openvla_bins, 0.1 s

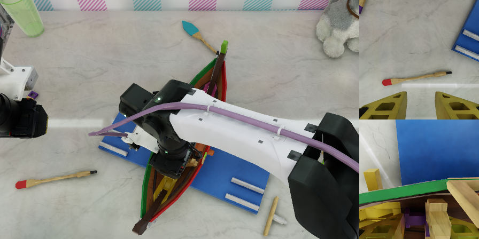R -8 94 683, 3 46 89, 40 -82 41, 29. L -287 14 595, 2 23 97, 100 0 -2, 26. Camera 714, -2 -46 -89

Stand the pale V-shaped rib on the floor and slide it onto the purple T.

128 128 128 128 128 128 81 128 128 128 128 128 128 72
